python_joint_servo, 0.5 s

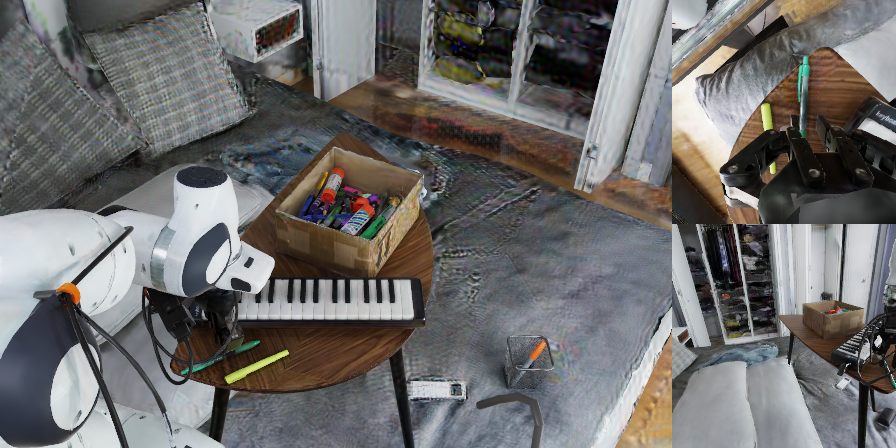R joints 7 -38 8 -166 7 129 45, 303 79 29, -1 0 -100, 57 82 -1, 29. Camera -334 -449 980, 68 34 -65, 45 -89 0
arm.servo_j([0.127, -0.668, 0.141, -2.901, 0.126, 2.247, 0.793])
arm.gripper.move(0.029)

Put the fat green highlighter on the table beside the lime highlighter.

arm.servo_j([0.054, -0.530, 0.105, -2.491, 0.012, 1.920, 0.650])
